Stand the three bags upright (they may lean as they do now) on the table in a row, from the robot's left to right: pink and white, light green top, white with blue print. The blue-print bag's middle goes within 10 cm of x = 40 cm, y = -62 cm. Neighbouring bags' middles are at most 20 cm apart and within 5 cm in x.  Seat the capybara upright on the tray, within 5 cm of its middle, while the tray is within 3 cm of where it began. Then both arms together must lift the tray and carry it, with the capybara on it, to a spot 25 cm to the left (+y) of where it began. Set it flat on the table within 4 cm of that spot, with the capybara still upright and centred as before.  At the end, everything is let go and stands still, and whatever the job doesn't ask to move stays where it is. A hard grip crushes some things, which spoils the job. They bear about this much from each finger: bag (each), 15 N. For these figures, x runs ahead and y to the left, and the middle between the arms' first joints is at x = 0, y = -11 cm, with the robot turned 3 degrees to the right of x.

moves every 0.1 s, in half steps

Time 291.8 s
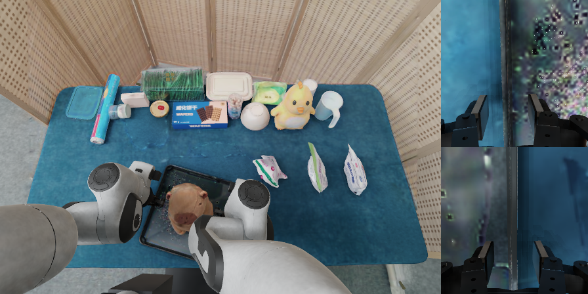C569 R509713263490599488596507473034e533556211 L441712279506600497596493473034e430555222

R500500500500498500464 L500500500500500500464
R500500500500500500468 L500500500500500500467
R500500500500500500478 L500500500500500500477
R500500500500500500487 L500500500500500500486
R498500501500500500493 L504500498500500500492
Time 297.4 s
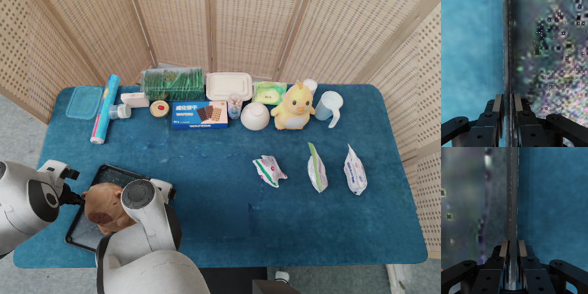C569 R448712262490599488596506473007e509567210 L380711279506600497596494473008e413557223

R493504503 L496506500
R493504503 L495508498
R493504503 L495508498
R495500504 L497504499
R497498503
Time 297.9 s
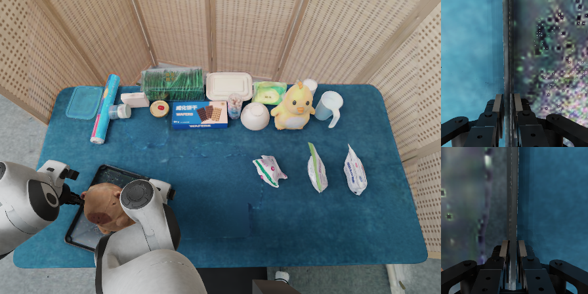C569 R447713262490599488596506473007e508567211 L379712279506600497596494473008e412558224

hold
hold
hold
hold
hold
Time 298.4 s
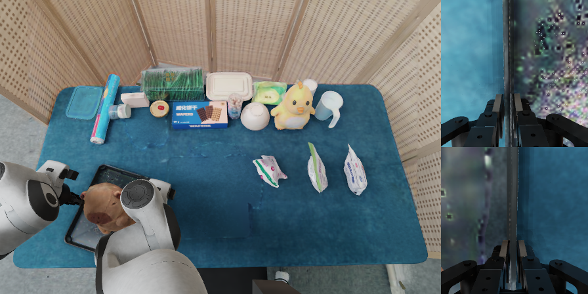C569 R447713262490599488596507473007e508567211 L379712279506600497596494473008e412558224

R498498501500500500535 L502502499499500498534
R498498501500500500535 L502500499499500498534
R498498501500500500532 L500500500500500500533
R508502499499500498523 L492498501501500502524
R513490499499500498514 L491484500501500502515
